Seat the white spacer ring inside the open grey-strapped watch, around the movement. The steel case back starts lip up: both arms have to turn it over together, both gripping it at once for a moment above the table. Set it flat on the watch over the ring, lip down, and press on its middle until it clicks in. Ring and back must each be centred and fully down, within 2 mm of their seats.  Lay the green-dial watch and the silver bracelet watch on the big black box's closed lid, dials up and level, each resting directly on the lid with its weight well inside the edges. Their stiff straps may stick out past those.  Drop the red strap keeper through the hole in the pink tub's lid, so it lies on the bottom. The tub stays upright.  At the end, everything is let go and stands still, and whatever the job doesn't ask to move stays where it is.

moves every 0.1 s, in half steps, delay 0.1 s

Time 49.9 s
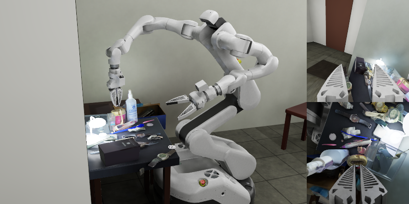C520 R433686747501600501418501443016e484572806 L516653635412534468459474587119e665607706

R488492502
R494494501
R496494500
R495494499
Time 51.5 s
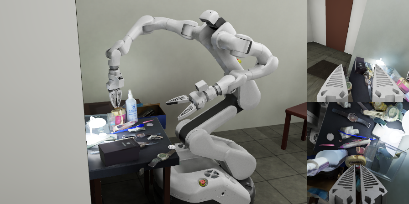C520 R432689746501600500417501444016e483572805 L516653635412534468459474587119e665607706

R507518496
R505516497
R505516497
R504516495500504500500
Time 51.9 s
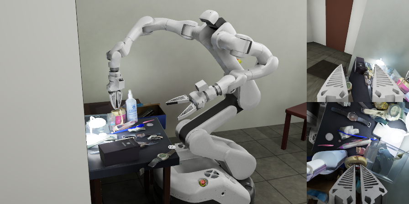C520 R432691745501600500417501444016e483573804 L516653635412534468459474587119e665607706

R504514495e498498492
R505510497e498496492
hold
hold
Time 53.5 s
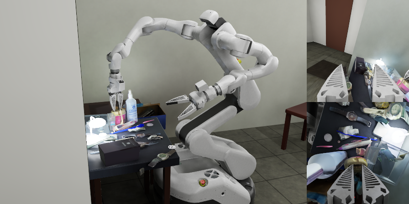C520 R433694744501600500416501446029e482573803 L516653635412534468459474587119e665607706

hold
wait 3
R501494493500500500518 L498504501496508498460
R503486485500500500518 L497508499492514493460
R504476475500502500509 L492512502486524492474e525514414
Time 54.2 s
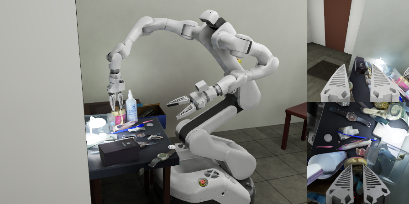C520 R433693744501600500416501446041e482573802 L517654634411535470461477589086e666607703

R508470466 L489514504483530491500e526512393
R513470463 L488520507481534488500
R518474462 L490520506481534488500
R524478461 L489518504481532488500
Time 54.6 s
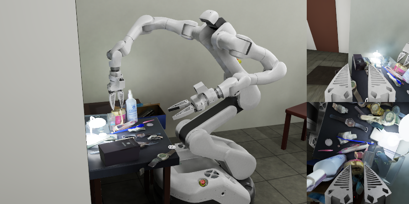C520 R435688738501600500415501447045e481571800 L515657634409539484479491597072e669610686

R529482463 L489520504482532489500
R533486465 L489520504482532489500
R533490465 L491520500480532489500
R534492467500502500500 L492520498480532489500
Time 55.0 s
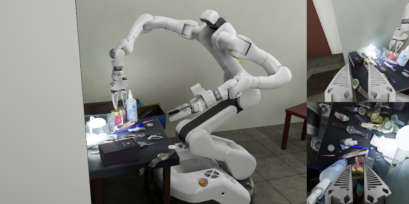C520 R441685731501600500415501447045e480569797 L513660635411546499501505600072e669612669

R535492469 L492520498480532489500
R537492472 L492518498479532487500
R540490473 L492518498479532487500
R543492478 L493520495480532489500
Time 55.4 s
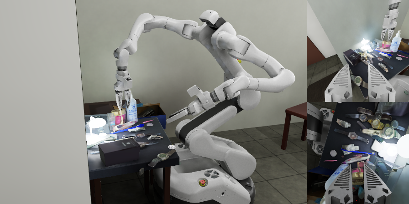C520 R448684726501600500415501448045e480568794 L512664635417554512525518595072e665610651

R543492482 L493518495480532489500
R545494490 L491516496480532489500
R545494495 L491516496480532489500
R545494502500502500500 L492516493480532489500
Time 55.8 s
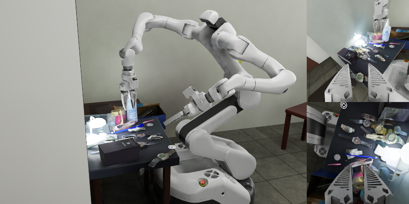C520 R457683723501600501415501448045e480567794 L511669635426563522547527584072e658605636

R542494506e503510517 L492516493480532489500
R542496513e506512522 L490516494478534490500
R546506520 L491516496478534490500
R546504520 L492516498480532489500
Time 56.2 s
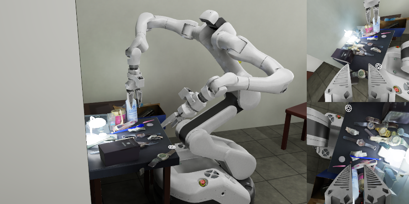C520 R465682725501600500414501449045e480567797 L510673635437573528568533566072e648599623

R546502520 L493516495480532489500
R544500521500502500500 L492516493480532489500
R541498520 L492516493479532487500
R541500523 L492516493477532488500
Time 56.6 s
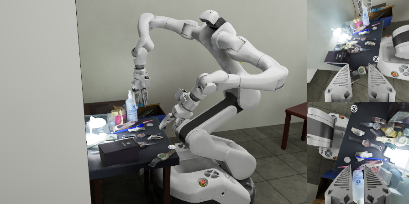C520 R474682729500600501414501449045e482568801 L509677635451582530583533545072e636591613

R540500526 L490516494478534490500
R539500528 L492516493480534489500
R536500530500502500500 L490514490480532489500
R530508529 L492512493480532489500
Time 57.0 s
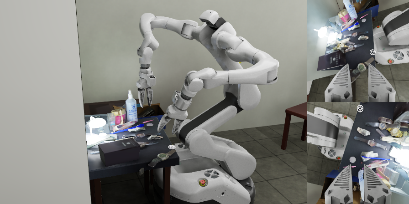C520 R482683734501600501414501449045e483569805 L508681634466590528593530519072e621581606

R526516529 L489512493478534490500e431484484
R524532526e508508518 L471496482476534495500
R518542515e505510509 L458486483476538498500e445562481
R513544502 L451486487476542498500e437578483
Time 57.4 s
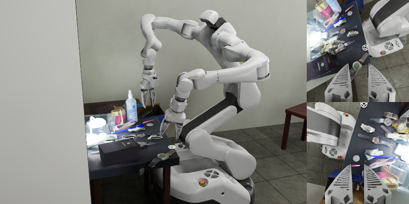C520 R485687740500600501413500450045e485571809 L512689634481596523598520498072e608579603

R512548500 L449490495476544498500e419542484
R509550500 L446490494476542498500e409496482
R506550499 L449488483476538498500e409466485
R506550499 L452492477477538499500e413460489
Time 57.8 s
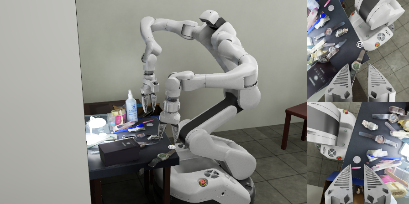C520 R486696740500600501413500451045e485575808 L511694635494599514595510470072e596586601

R508550498 L452496477477540499500e414460494
R507546496 L454504480482536501500e431480500
R508538498e498510492 L452504484489530504500
R508530498e498504492 L479522496494522501500
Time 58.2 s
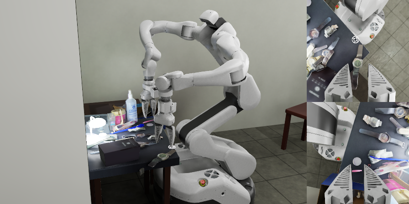C520 R486704740500600501413500450045e484580807 L506698632499600502585502447072e582582600

R506518494 L496520500496514500500
R504514495 L498518501497510499500
R508514498 L501520502500508500500e485492502
R508512498 L501520502502508499500e484486500
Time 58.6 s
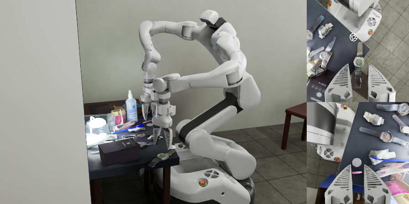C520 R486708740500600501413500450045e484581806 L506703633500600500579500439072e578583600

R506510499 L485502490499506503500
R505510497 L488504495
R504508495 L497510499498504501500
R504508495e498494497 L500512500500506500500
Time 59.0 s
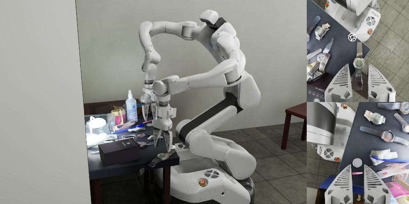C520 R486709741500600501413501451045e484581805 L505705632499600500577501436072e576582601

R504508495e498494497 L503512501e488490500
R501502495 L502508499e489488501
R500500496 L483492494
R501500495 L492496498
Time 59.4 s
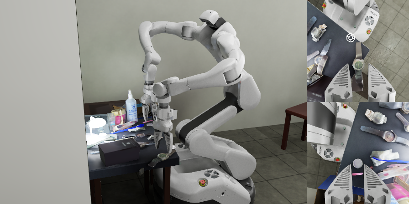C520 R487710741500600501413501450045e484581805 L506707632500600500575500434072e574581601

R501500495
R502500496
hold
hold
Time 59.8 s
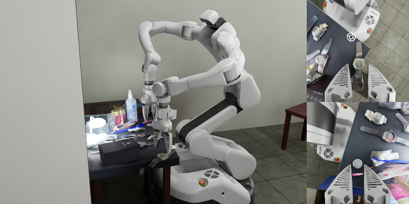C520 R487710740500600501413501450045e484581805 L505707632499600500575500434072e574581601

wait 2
L499516498
L501528497
L501532495
L502520496
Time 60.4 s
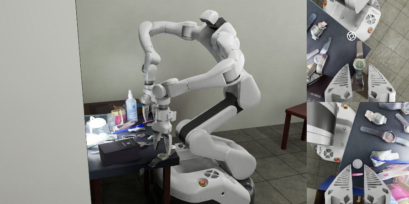C520 R487710740500600501413501450045e484581805 L504710632499600500576501434072e573582601

L503516498
L502516499e488494502
L503518498e488492502
L486504492
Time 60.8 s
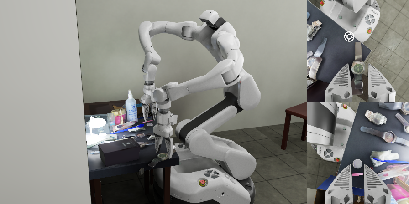C520 R487710740500600501413501450045e484581805 L506714632500600501575500434072e572583602

L493508495
L498510497
L500512496
L500510496
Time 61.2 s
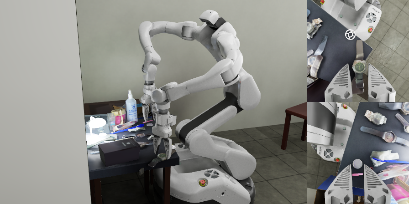C520 R487710740500600501413501450045e484581805 L505715632499600500575501434072e570582602

L501506497e491492500
L501504497e494490501
L488494495
L496498498
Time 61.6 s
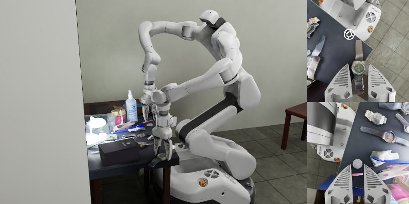C520 R487710740500600501413501450045e484581805 L505716632499600500575501434072e569582602

hold
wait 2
L500500500498500501495
L500500500498500501495
L503500501500502500490
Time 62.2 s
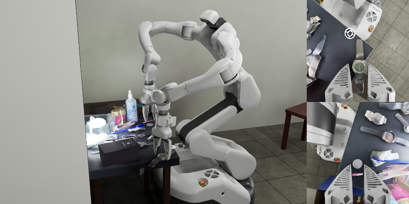C520 R487710740500600501413501450045e484581805 L505716632499600500575501434068e569582602

L502500499500502500490
L502500499500500500490
L499500498500500500490
L500500500500500500490
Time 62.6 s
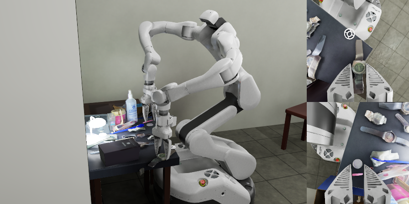C520 R487710740500600501413501450045e484581805 L505716632499600500575501434054e570582602

L500500500500500500490
L500500500500500500495
L498500501500500500495
L498500501500500500495
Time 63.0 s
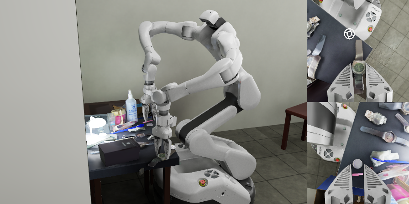C520 R487710740500600501413501450045e484581805 L505716632499600500575501434053e570582602

L500500500500500500505
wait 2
L500474500
L500448500
L492416507501486502500
L488396511501474502500
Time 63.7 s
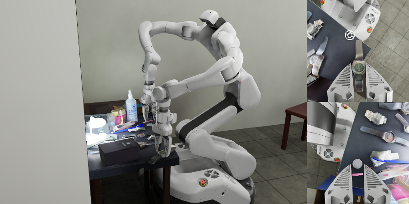C520 R487710740500600501413501450045e484581805 L505709632499600500576500435053e571579601

L474406508498466501500
L464424505498462501500
L446450503501462502500
L433468499501464502500e446474515
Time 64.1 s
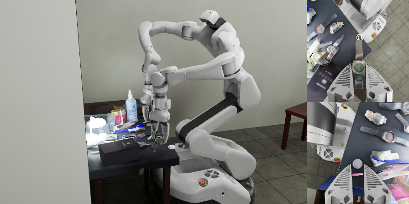C520 R487710740500600501413501450045e484581805 L500693633499600499590500456053e572573601

L453484499500476500500e455472514
L436478493498480504500
L429488492499474503500
L437494494500474500500
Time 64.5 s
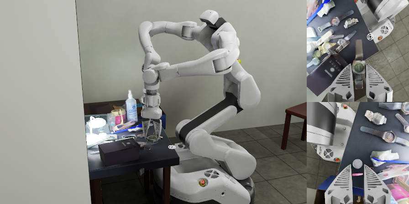C520 R487710740500600501413501450045e484581805 L489690632499600499597500474053e563570604

L441498497500474500500e442482528
L434500496500472500500e435480535
L426486491499476503500
L431492496501476502500
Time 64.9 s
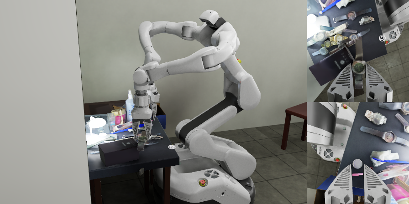C520 R487710740500600501413501450045e484581805 L476690630500600499600500493053e551568610

L431498496500472500500
L442502499500474500500e442488547
L441502501502474499500e441488554
L420486493499472503500
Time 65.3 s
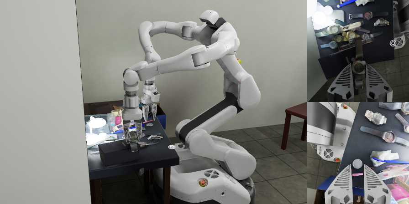C520 R487710740500600501413501450045e484581805 L464690628500600499599500513053e541568618

L432492497498476501500
L446504503502478499500
L449508504502478499500
L456510504502482499500e449514584
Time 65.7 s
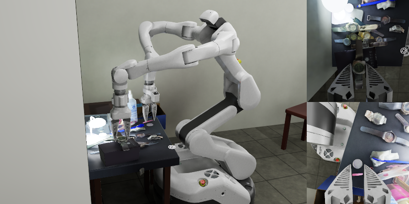C520 R487710740500600501413501450045e484581805 L450688625499600498595501531053e530569630

L465508511502486499500e454516588
L466494505499492503500
L485510511
L496522509
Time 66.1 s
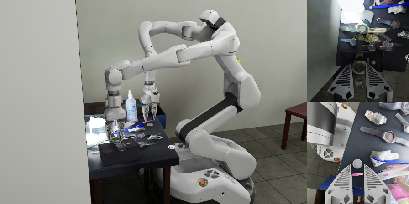C520 R487710740500600501413501450045e484581805 L443689624499600498592502539053e522572644

L499522510
L499518507502498499500
L499516505e489522541
L499514507e491518533
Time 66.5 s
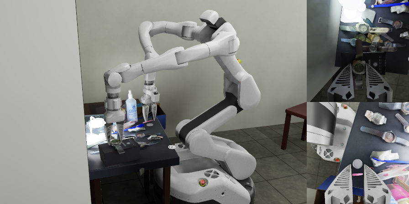C520 R487710740500600501413501450045e484581805 L443693624500600498591501541053e520576650

L491506508
L496512505
L499512503
L499508503
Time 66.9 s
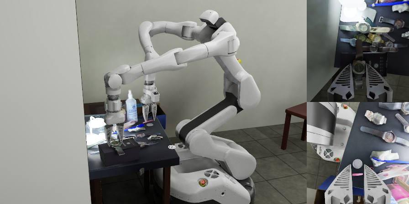C520 R487710740500600501413501450045e484581805 L442695625499600498591502541053e519579654

L497504502e501500490
L499504503
L502504503
L502504503
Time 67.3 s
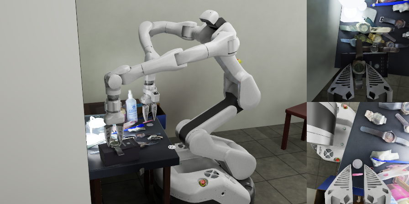C520 R487710740500600501413501450045e484581805 L442695625498600498592502540053e519579654

hold
hold
L501500502500500500515
L501500502500500500515
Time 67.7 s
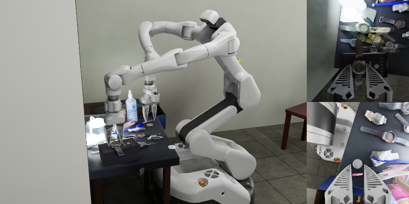C520 R487710740500600501413501450045e484581805 L442695625499600498592502540055e519579654

L500500500500500500510
hold
hold
hold
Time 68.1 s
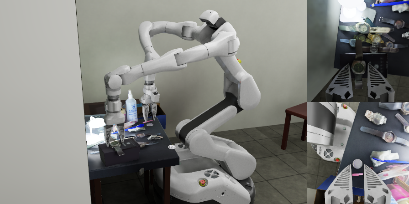C520 R487710740500600501413501450045e484581805 L442695626499600499592502540066e520578653

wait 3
L500474500
L500448500
L514446520499516503500
L531456542500530504500e559406356
L538470534501526502500e551424388
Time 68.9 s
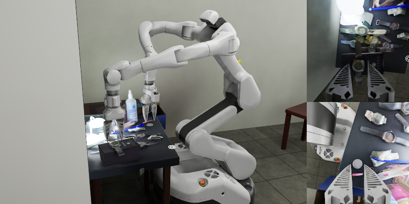C520 R487710740500600501413501450045e484581805 L442689627500600498593501536066e521573648

L553478544501532502500e549436412
L548488548501536502500
L543492551500538500500
L543496551500540500500
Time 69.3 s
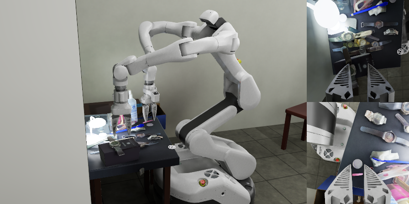C520 R487710740500600501413501450045e484581805 L452686637499600499599501513066e529562632

L542498554501540502500
L544500553501538502500
L545500555502538499500
L545500555502540499500e510470497
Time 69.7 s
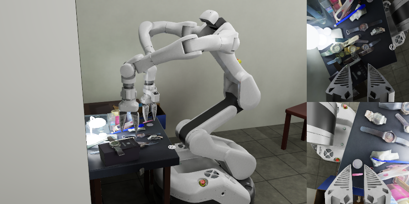C520 R487710740500600501413501450045e484581805 L461687648498600499599501486066e534557627

L546500557500540500500e507470501
L542494561501540502500
L544498558501540502500
L546500557502540499500
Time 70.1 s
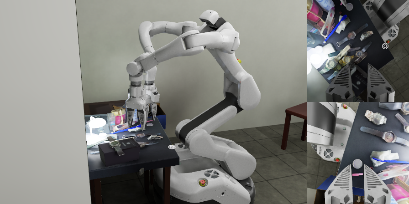C520 R487710740500600501413501450045e484581805 L470687659498600499591501459066e535553626

L546502557502540499500
L548504556500540500500
L548508556500540500500
L545512555502540499500
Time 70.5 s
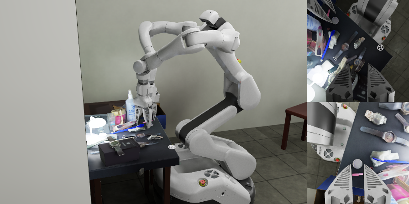C520 R487710740500600501413501450045e484581805 L480688670498600500576501435066e536551627

L543518551502540499500
L544524549502540499500
L542534545501540497500
L539540540501538497500
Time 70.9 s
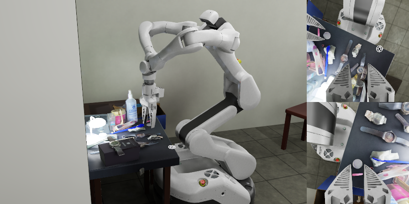C520 R487710740500600501413501450045e484581805 L487692679497600501555502417066e534551629

L527530528501524497500
L524528521501518497500
L520530519502520499500
L521530516502520499500
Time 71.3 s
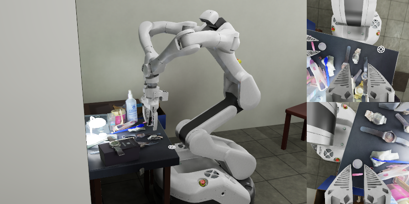C520 R487710740500600501413501450045e484581805 L491698684498600501540502408066e531554632

L517524513499516498500
L513518511499510498500
L512516509501510497500
L511514507502508499500
